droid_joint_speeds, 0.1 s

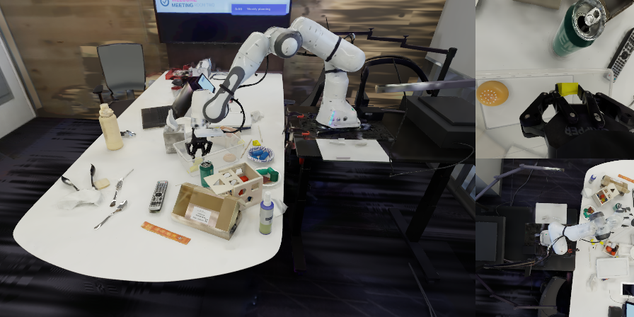R joints 18 62 0 -85 28 153 48, 676 239 72, 7 26 -96, 82 54 20, 48. Camera 416 1377 838, 5 -83 -55, -100 -5 0

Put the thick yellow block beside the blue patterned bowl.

[-0.26, -0.64, 0.06, -0.74, -0.09, -0.09, -0.75, 0.91]
